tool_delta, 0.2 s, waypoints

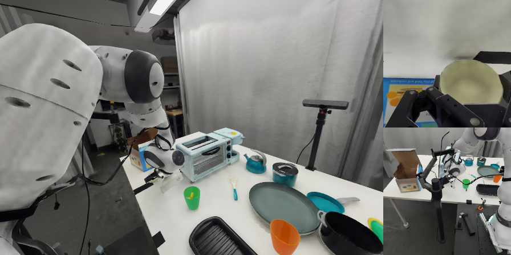R -281 499 680, -58 63 52, -67 -1 -74, 82. Camera 538, -3 29 96, 100 9 0

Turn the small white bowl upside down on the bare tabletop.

R505493505501501499460
